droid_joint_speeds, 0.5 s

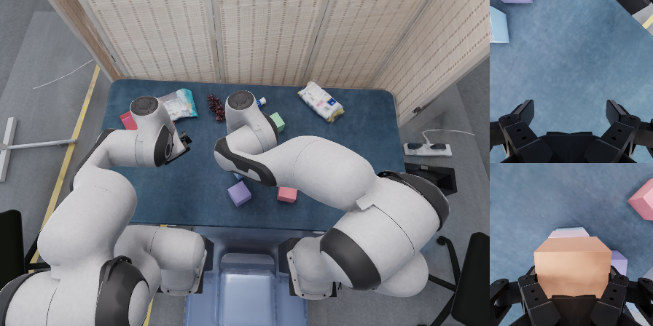R joints 19 -8 18 -143 4 135 45, 358 30 208, -1 0 -100, -82 -57 1, 66. L joints -4 -33 8 -164 6 131 97, 329 271 221, 0 0 -100, -61 79 0, 85. Camera -39 12 1123, 36 0 -93, 3 -100 0

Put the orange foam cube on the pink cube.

[0.01, 0.04, 0.02, 0.00, -0.03, 0.04, -0.01, 0.70, 0.00, 0.00, 0.00, 0.00, 0.00, 0.00, 0.00, 0.00]
